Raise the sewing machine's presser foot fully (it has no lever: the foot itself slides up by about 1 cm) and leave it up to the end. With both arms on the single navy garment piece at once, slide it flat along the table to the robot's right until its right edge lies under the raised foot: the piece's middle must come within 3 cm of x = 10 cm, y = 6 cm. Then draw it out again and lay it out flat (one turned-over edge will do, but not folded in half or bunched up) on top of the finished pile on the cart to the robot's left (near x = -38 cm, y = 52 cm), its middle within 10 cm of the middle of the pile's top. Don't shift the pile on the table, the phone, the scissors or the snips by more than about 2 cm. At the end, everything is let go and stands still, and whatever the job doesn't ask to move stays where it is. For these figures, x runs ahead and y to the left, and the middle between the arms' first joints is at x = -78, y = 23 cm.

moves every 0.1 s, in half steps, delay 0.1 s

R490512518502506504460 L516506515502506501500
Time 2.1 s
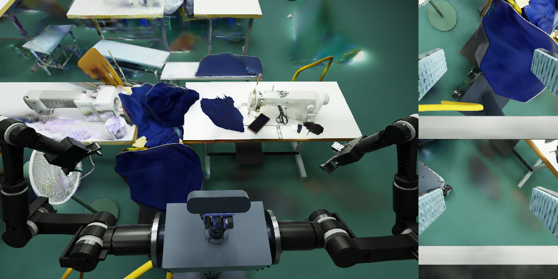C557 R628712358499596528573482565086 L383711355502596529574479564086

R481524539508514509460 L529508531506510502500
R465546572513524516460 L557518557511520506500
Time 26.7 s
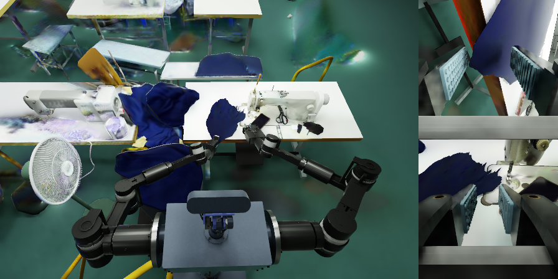C557 R565782458491550586599500510024 L519809446529561574522421557028

L500500500500500500473
L500500500500500500489
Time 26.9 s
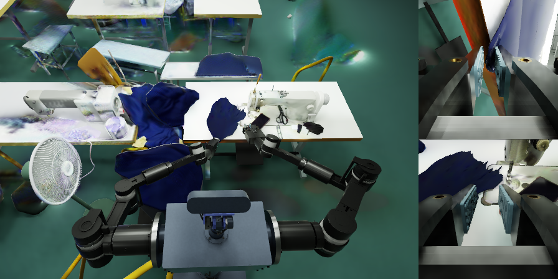C557 R565782458491550586599500510024 L519809446529561574522421557012

L500500500498500499489
L500500500500498500489
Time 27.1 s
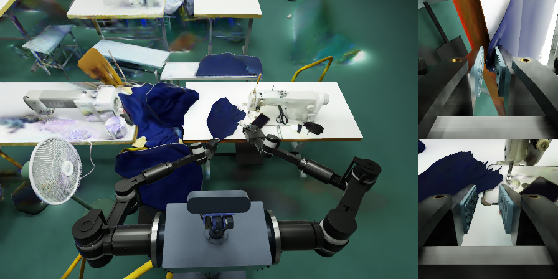C557 R565782458491550586599500510024 L519809445529561574522421557012

hold
hold
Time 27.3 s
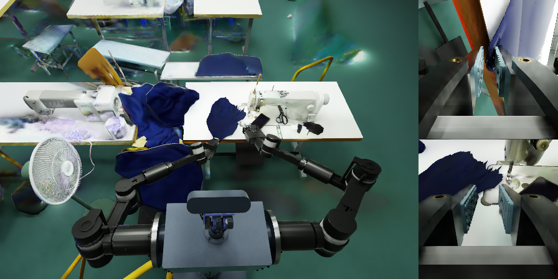C557 R565782458491550586599500510024 L519808445529561574521421557012

hold
hold
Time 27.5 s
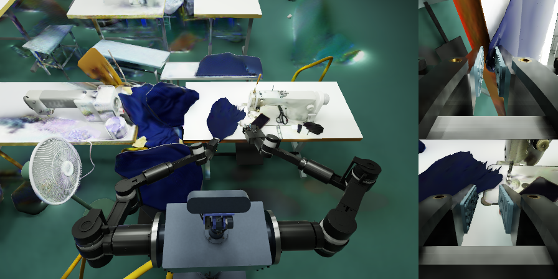C557 R565782458491550586599500510024 L519808445529561574521421557012

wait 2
L497482500
L496462499
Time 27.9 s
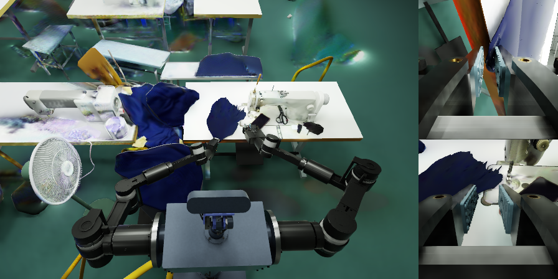C557 R565782458491550586599500510024 L519807445528561574522421557012

L494454501
L493452502
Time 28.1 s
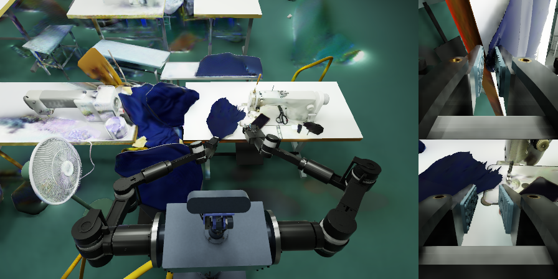C557 R565782458491550586599500510025 L519802445529561574522421557012

L496470502
L499492502
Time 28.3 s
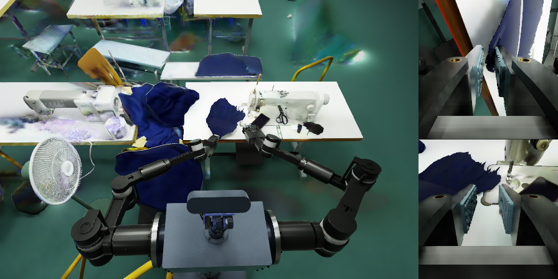C557 R565782458491550586599500510025 L518798446529561574521421557012

hold
hold
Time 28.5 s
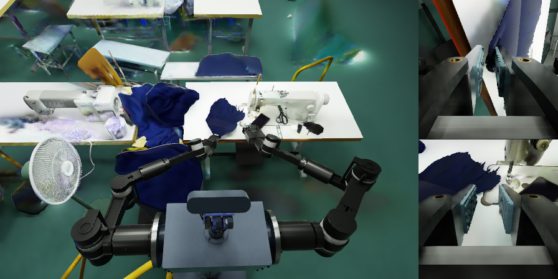C557 R565782458491550586599500510025 L518798446529561574521421557012

hold
L491480495496502502490
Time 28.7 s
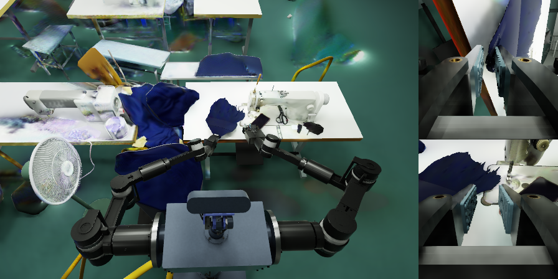C557 R565782458491550586599500510025 L518798446529561574521421557012

L482460490492504504490
L469426485485506506490
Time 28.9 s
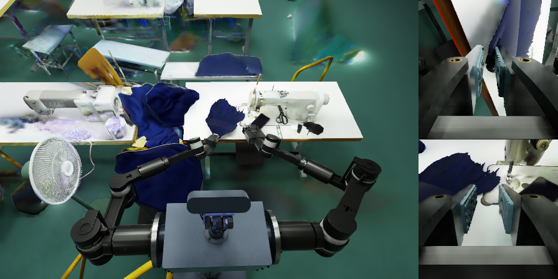C557 R565782458491550586599500510025 L517795444529563572524423559012

L458396479480508509490
L450380480477508509490
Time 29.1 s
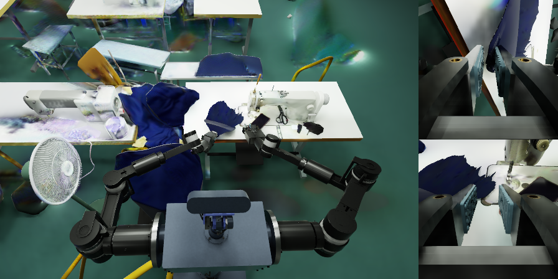C557 R565782458491550586599500510025 L512784442529570565529429564012

L449378477477508509490
L447378473477508509490
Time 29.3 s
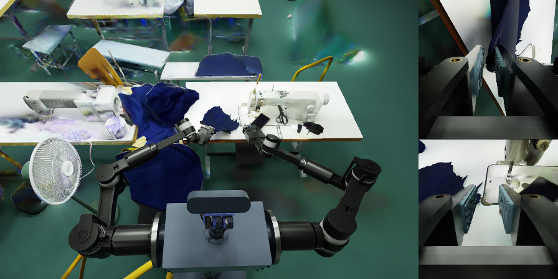C557 R565782458491550586599500510025 L507771439528577558535436569012

L448380468476508511490
L445380463478512511490
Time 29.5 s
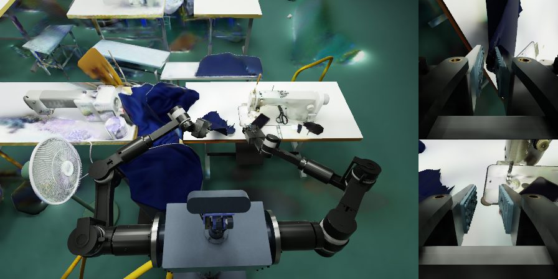C557 R565782458491550586599500510025 L500759436526583549540444573012

L443384453480516512490
L436396443483520512490
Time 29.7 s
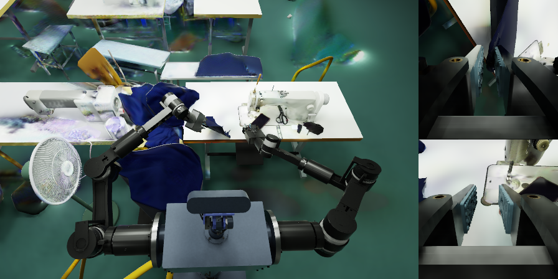C557 R565782458491550586599500510025 L495747430525588541548452574011

L433402433483524512490
L430412425484526510490
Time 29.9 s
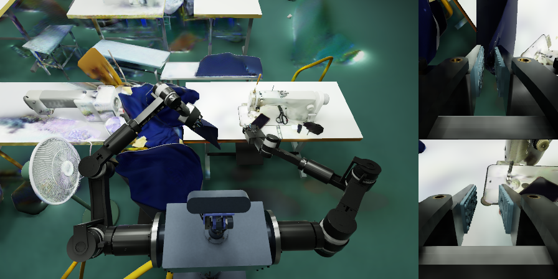C557 R565782458491550586599500510025 L487736423524592533557460571011

L431418420488528511490
L426424417487530513490
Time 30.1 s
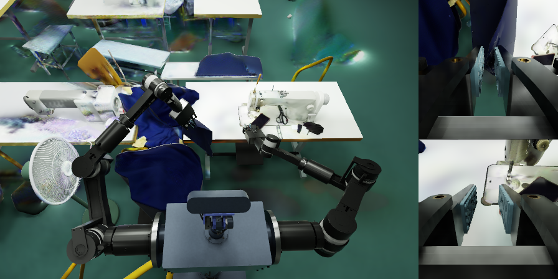C557 R565782458491550586599500510025 L479727415523594526566466566011

L425424415487530513490
L420436414488530511490
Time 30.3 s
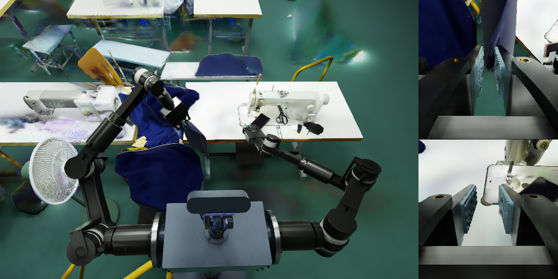C557 R565782458491550586599500510025 L471720405521596518576472559011

L416446413490530510490
L405474417492530506490
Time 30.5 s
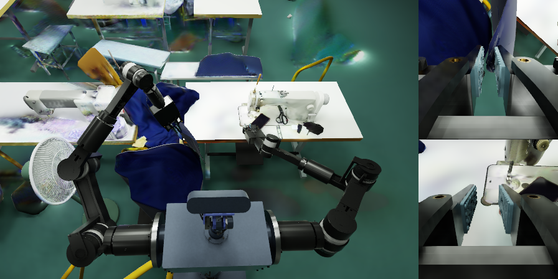C557 R565782458491550586599500510025 L462714396519597512583478551011

L396498418495530506490
L394528427497524503490
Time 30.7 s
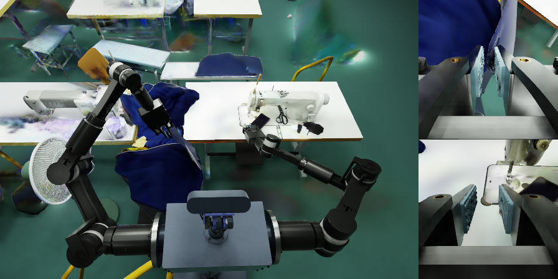C557 R565782458491550586599500510025 L451713387518598508589481540011

L397550434497522500490
L401568445498516499490
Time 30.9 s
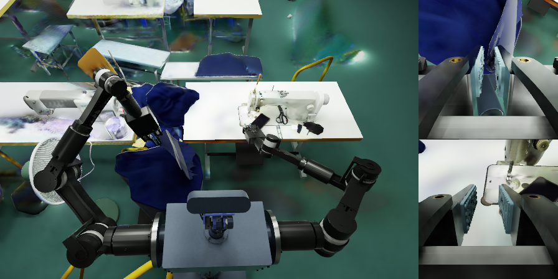C557 R565782458491550586599500510025 L443717381518598506592481534011

L404578453500512497490
L414582463501508496490
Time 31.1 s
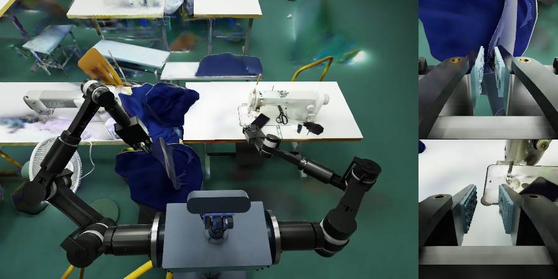C557 R565782458491550586599500510025 L430727374519598504594481527011

L425582472501504496490
L434590480499502494490
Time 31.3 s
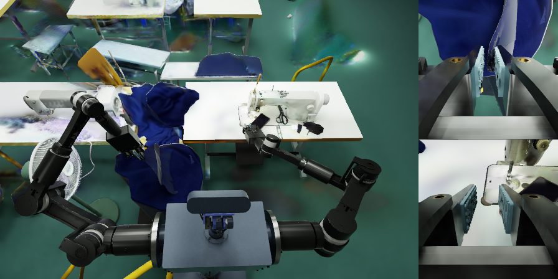C557 R565782458491550586599500510025 L422736371520598504595479524011

L437594485499496494490
L440596488501496493490
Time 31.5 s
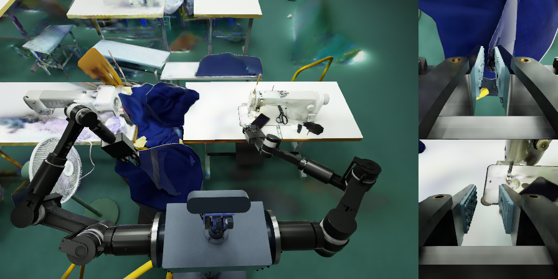C557 R565782458491550586599500510025 L416746369522597504594477525011

L442596489501496493490
L445588491499494494490
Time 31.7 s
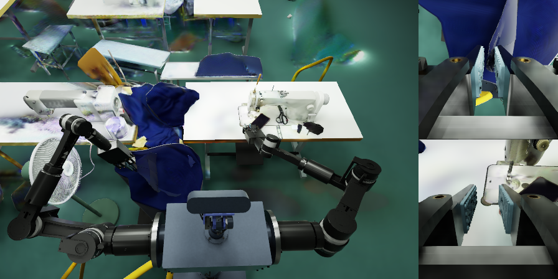C557 R565782458491550586599500510025 L410756368525597505593475525011

L448582491499494494490
L454570493501494496490
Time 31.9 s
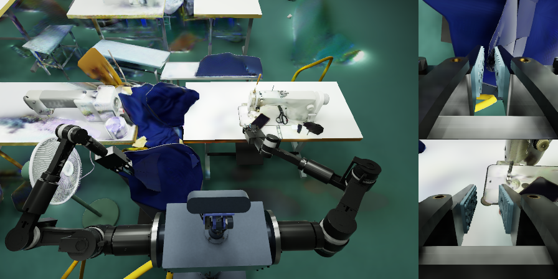C557 R565782458491550586599500510025 L404765367527596505593473526011

L455558495500494497490
L457554496498496496490
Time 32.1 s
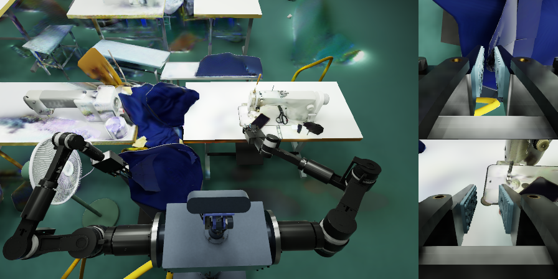C557 R565782458491550586599500510025 L400771367528596506592472527011

L457552496498494496490
L464544497500494497490
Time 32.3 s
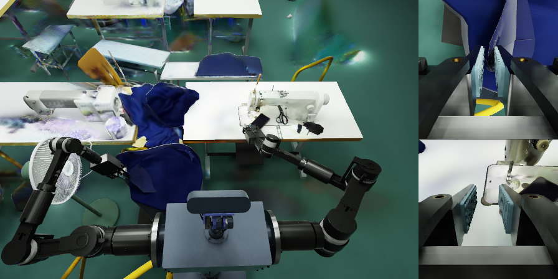C557 R565782458491550586599500510025 L396777366529595506591470528011

L473534498
L480522499498496499490
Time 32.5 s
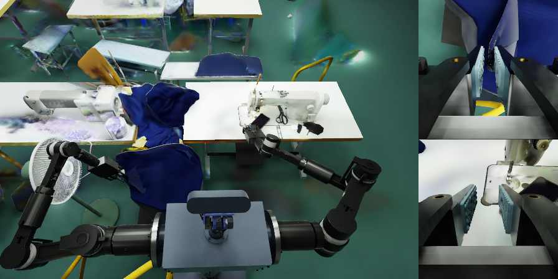C557 R565782458491550586599500510025 L394779366530595506591469528011

L486516499
L491508498
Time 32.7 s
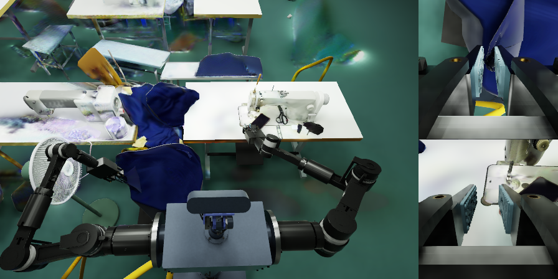C557 R565782458491550586599500510025 L392782366531595506590469529012

L496504499
hold
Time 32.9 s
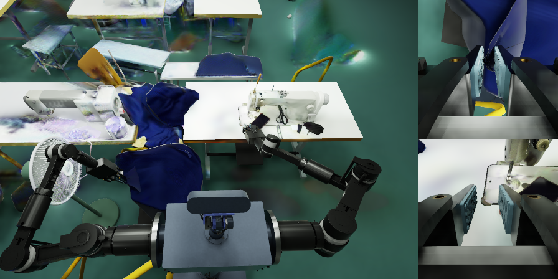C557 R565782458491550586599500510025 L392782366531595506590469529012

hold
L497500500500498500531
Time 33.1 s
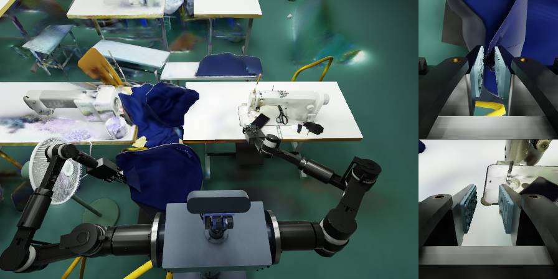C557 R565782458491550586599500510025 L392782366531595506590469529012

L497500500500498500531
L497502500500500500528
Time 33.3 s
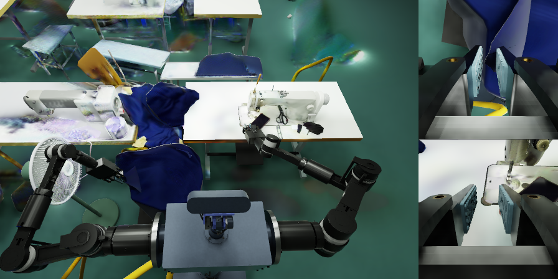C557 R565782458491550586599500510025 L391782366531595506590469531033

L500500500500500500509
hold
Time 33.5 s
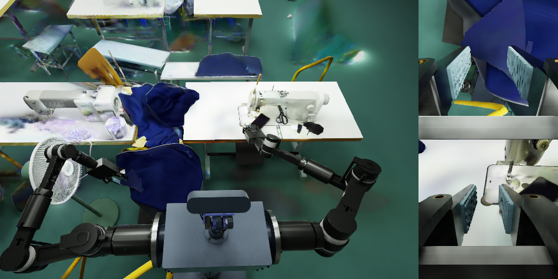C557 R565782458491550586599500510025 L391783366531595506590469531041

hold
hold
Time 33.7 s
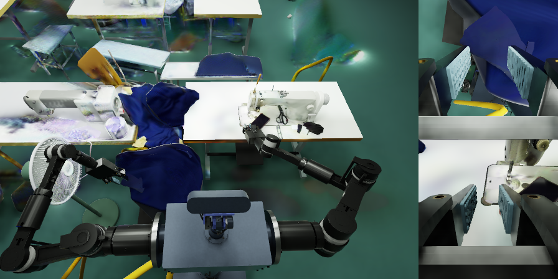C557 R565782458491550586599500510025 L391782366530595506590469531041

hold
hold
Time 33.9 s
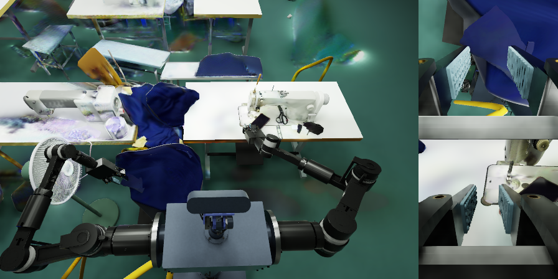C557 R565782458491550586599500510025 L391782366530595506590469531041

L484496497500496500500
L467492493500494500500
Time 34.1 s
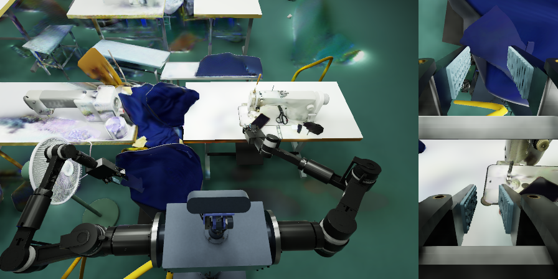C557 R565782458491550586599500510025 L390782366530595507590469532041

L462482492500492500500
L461472494500490500500
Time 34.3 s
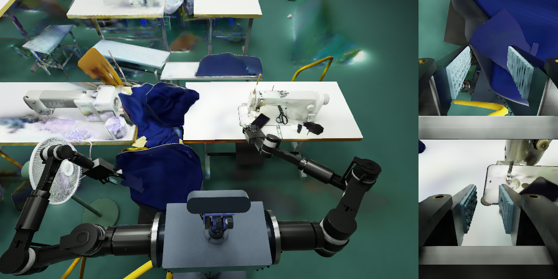C557 R565782458491550586599500510025 L386780365530595507589469534041

L473438501500490500500
L487410507500490500500
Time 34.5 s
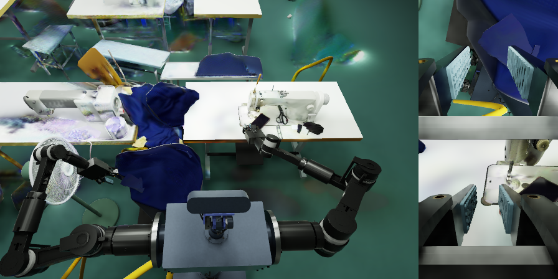C557 R565782458491550586599500510025 L383777365530595508588469537041

L496408512502492501500
L496414512502494501500
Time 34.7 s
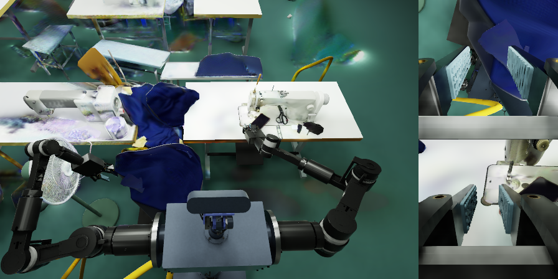C557 R565782458491550586599500510025 L382765366529595510586470541041

L496436507500496500500
L498458506
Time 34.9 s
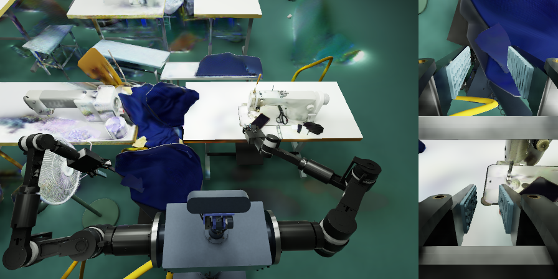C557 R565782458491550586599500510025 L381759367529595510585470543041

L500480503
L502494501
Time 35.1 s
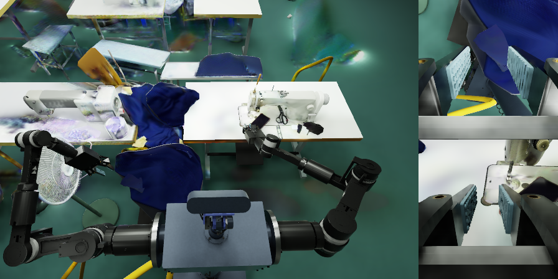C557 R565782458491550586599500510025 L381755367529595510585470543041

hold
hold
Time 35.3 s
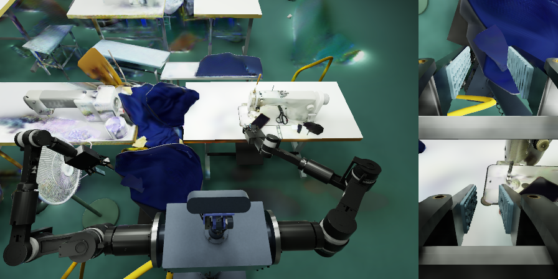C557 R565782458491550586599500510025 L381755367529595510585470543041

hold
hold
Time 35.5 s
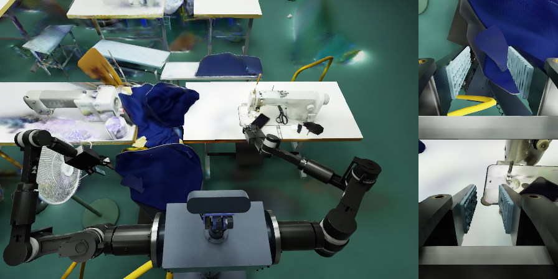C557 R565782458491550586599500510025 L381755367529595510585470543041

hold
hold
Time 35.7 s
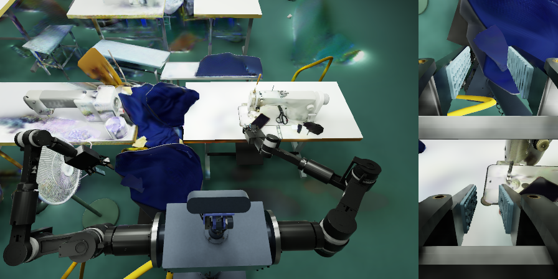C557 R565782458491550586599500510025 L381755367529595510585470543041

hold
hold
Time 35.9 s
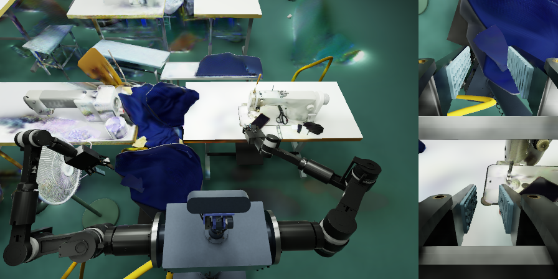C557 R565782458491550586599500510025 L381755367529595510585470543041

hold
hold
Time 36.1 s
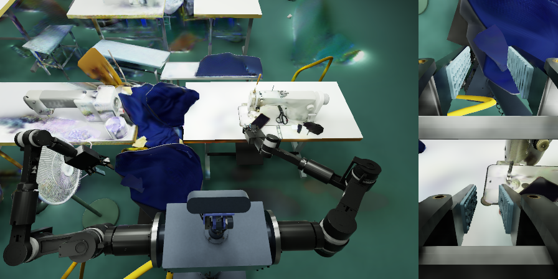C557 R565782458491550586599500510025 L381755367529595510585470543041

hold
hold
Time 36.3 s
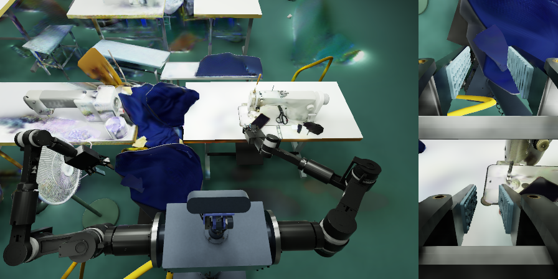C557 R565782458491550586599500510025 L381755367529595510585470543041

done
